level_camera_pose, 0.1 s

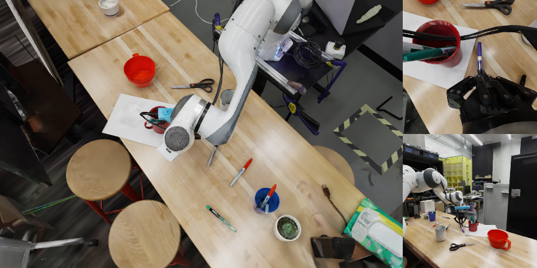R -67 937 471, -1 89 46, 100 0 2, 10. Camera 962, 0 89 46, 100 0 0
R483734368499589546600500502010

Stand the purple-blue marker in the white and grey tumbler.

R489725372506593537599490509000
